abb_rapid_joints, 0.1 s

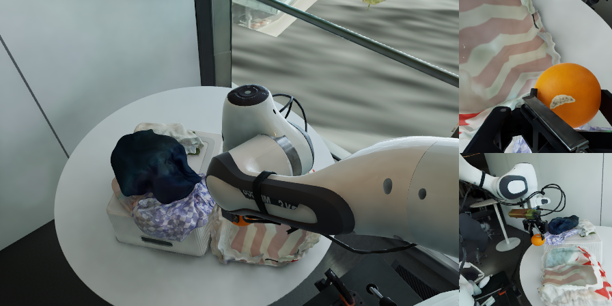R joints -10 -21 22 -144 9 124 -21, 408 91 276, -2 -1 -100, -43 90 0, 69. Camera 60 336 969, 56 -33 -76, -51 -86 0
MoveAbsJ [-10.1,-21.0,21.8,-144.2,9.0,123.6,-20.7], vmax, fine, tool0;
g_MoveTo 68.5;

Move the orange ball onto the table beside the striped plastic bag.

MoveAbsJ [-9.2,-27.4,23.4,-152.3,13.3,126.7,-12.7], vmax, fine, tool0;
g_MoveTo 28.4;
